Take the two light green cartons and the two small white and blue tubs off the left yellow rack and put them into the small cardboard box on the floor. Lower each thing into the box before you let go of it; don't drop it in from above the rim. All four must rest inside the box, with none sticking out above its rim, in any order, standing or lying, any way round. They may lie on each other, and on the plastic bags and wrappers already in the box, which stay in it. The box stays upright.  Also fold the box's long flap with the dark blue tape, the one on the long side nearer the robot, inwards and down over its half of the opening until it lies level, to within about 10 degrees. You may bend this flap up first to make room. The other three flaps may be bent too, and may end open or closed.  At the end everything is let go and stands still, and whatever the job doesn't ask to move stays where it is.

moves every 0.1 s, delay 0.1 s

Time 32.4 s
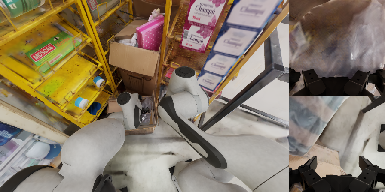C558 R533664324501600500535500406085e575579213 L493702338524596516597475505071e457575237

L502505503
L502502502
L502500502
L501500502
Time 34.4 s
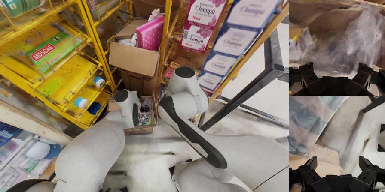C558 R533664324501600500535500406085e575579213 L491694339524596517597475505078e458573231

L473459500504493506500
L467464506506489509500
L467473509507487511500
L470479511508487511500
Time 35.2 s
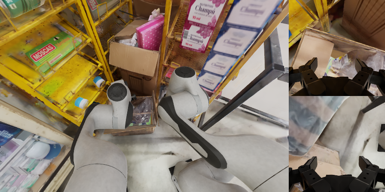C558 R533664324501600500535500406085e575579213 L465664345491591541595495532078e471572208

L469481513513491511500
L469481513514492510500
L470482512515494509500
L470482512516495510500
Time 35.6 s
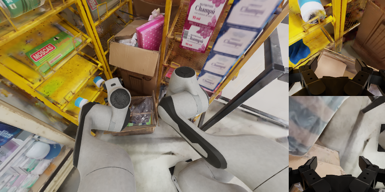C558 R533664324501600500535500406085e575579213 L454656350474580554591500542078e478574206

L470483512517495510500
L471483512517496509500
L471482513516496509500
L470481513516496509500
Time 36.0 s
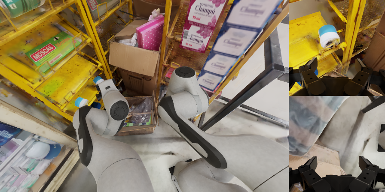C558 R533664324501600500535500406085e575579213 L441647356461560570588501548078e490579210

L484490508509497506500
L496499502503499502500
L503501499
hold
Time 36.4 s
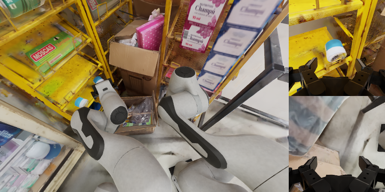C558 R533664324501600500535500406085e575579213 L435643359455546576586500551078e500585218

L498500499
hold
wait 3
L500499502498493499495
L501498504497486498495
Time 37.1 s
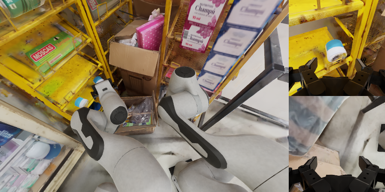C558 R533664324501600500535500406085e575579213 L434643359454547575585500553077e501586218

L503498509497485499500
L500501511498487499500
L487508514499493499500
L485509516
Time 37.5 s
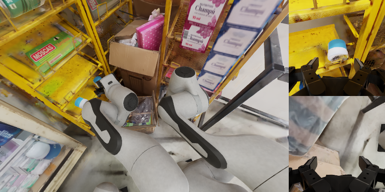C558 R533664324501600500535500406085e575579213 L434643361442551564574501567073e507591219

L489510512
L492507510
L495505510
L494506509
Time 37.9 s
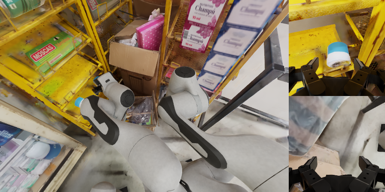C558 R533664324501600500535500406085e575579213 L429646366441551563573501568073e506591227

L494505507
L496504506
L496504506
L495504506
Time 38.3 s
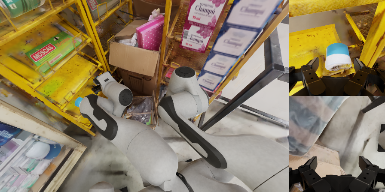C558 R533664324501600500535500406085e575579213 L427648369441551563573501568073e505592231

L495504506
L498503505
L499502503
hold
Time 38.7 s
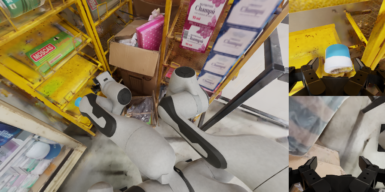C558 R533664324501600500535500406085e575579213 L426649370441551563573501568073e504592233

hold
hold
L500501501500500500460
L500500501500500500460
L500500501500500500460
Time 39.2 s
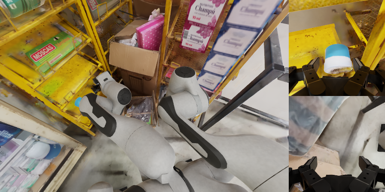C558 R533664324501600500535500406085e575579213 L426649371441551563573501568070e504592233

L500500500500500500460
L500501500500500500460
L500500500500500500460
L499488500502500501460
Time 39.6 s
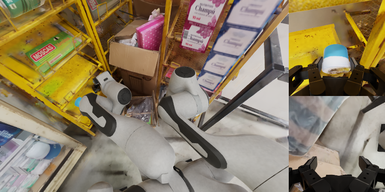C558 R533664324501600500535500406085e575579213 L426649371441551563573501568056e504592233

L499475501504500503490
L504468497504500504490
L510471493503500503490
L508485493
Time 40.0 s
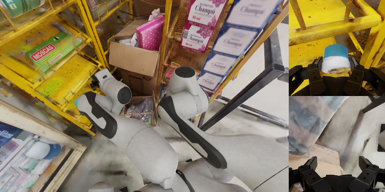C558 R533664324501600500535500406085e575579213 L427640371440546566574500568056e505592231

L501494496
L497500499
L500498501
L501498500
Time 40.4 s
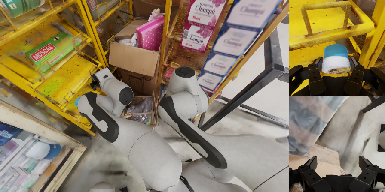C558 R533664324501600500535500406085e575579213 L427638369440545566574500568056e507593228

hold
hold
hold
hold
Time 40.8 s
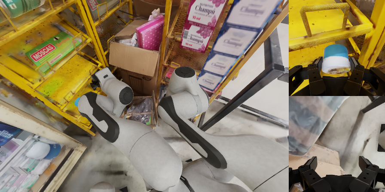C558 R533664324501600500535500406085e575579213 L427637370440545566574500568056e507593228

hold
L506498496
L511497492499499500490
L522497485495499496490
L528497481491500493490
L531497479490501491490
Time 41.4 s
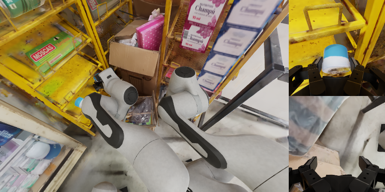C558 R533664324501600500535500406085e575579213 L432637366439547564573501569056e508593223

L516498488494500494490
L516501488493499493490
L521504484490499490490
L523501484491500491490
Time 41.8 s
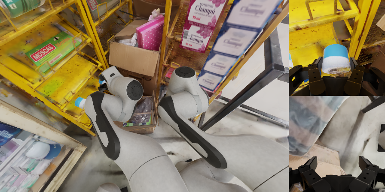C558 R533664324501600500535500406085e575579213 L441637360445560558573501569056e503587213

L518503484491499491490
L515511483489498489490
L519512481486499486490
L517509481487498486490
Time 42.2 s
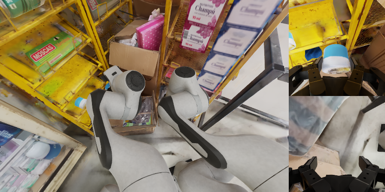C558 R533664324501600500535500406085e575579213 L451640350456579544571500570056e496582207

L517513482487497486490
L519514483487497487490
L522515484488496487490
L524515485488495486490
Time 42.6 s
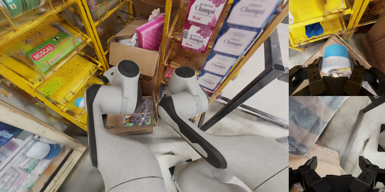C558 R533664324501600500535500406085e575579213 L459646342472593525568501573056e489578207

L527517489490494488490
L529516493492492490490
L525514495495493493490
L524514496495493493490
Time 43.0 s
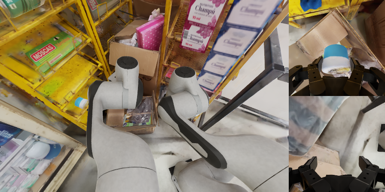C558 R533664324501600500535500406085e575579213 L470652337486598511562500579056e484576210

L525516498495492493490
L530518499495492493490
L517510501497495496490
L515513503497496494490
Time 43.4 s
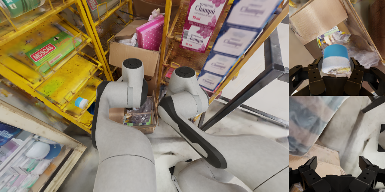C558 R533664324501600500535500406085e575579213 L482660335496600502553500585056e480575215

L519519506496495490490
L523523507495496489490
L516524510497498490490
L513527512498500490490
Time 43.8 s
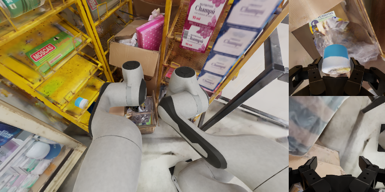C558 R533664324501600500535500406085e575579213 L490668336510599496548499588056e469574224

L512530512498500490490
L510531509499499493490
L506533504
L508529500
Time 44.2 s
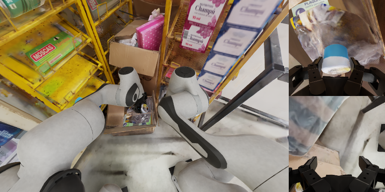C558 R533664324501600500535500406085e575579213 L495682339522597492547496588056e441577239

L509518501501500501490
L501519503
L499518504
L504517501
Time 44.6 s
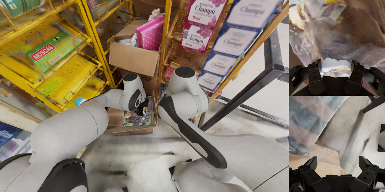C558 R533664324501600500535500406085e575579213 L497691338521597492548497588056e440579244

L505512501
L502509502
L501509503
L502508502
